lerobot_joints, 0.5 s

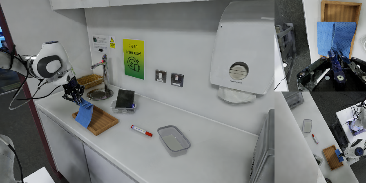R joints -15 -28 47 -140 19 129 108, 404 253 161, 20 -1 -98, 98 1 20, 8. Camera 63 -525 604, 65 63 -44, 69 -73 -2
{"j1.pos": -15.4, "j2.pos": -28.3, "j3.pos": 47.1, "j4.pos": -139.7, "j5.pos": 18.8, "j6.pos": 129.3, "j7.pos": 108.2, "grip.pos": 10}

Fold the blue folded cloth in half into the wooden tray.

{"j1.pos": -27.8, "j2.pos": -7.3, "j3.pos": 56.6, "j4.pos": -129.9, "j5.pos": 3.2, "j6.pos": 135.7, "j7.pos": 116.4, "grip.pos": 0}
